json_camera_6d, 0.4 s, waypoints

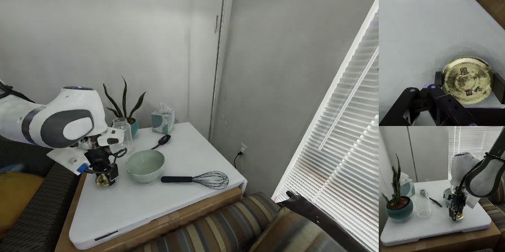R -323 204 505, -8 90 44, -90 -25 36, 67. Camera 439, 5 -89 -45
{"arm": {"position": [-0.323, 0.204, 0.505], "rotation": [-0.438, 0.364, -0.822, -0.896, -0.254, 0.365], "gripper": 0.067}}

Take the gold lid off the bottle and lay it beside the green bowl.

{"arm": {"position": [-0.316, 0.205, 0.512], "rotation": [-0.446, 0.375, -0.813, -0.893, -0.248, 0.376], "gripper": 0.027}}
